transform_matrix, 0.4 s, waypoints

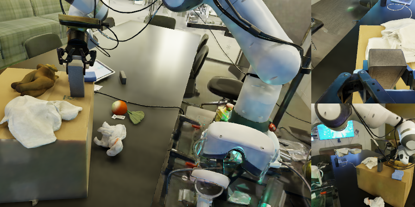R 614 66 361, -43 76 -49, 87 49 -1, 49. Camera 193 678 690, 16 -85 -51, -95 -28 16
matrix: -0.234 0.874 -0.425 0.614 0.431 0.486 0.761 0.066 0.872 -0.005 -0.490 0.361; gripper: 0.049

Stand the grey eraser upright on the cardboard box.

matrix: -0.236 0.875 -0.423 0.615 0.438 0.484 0.757 0.067 0.868 -0.007 -0.497 0.362; gripper: 0.017
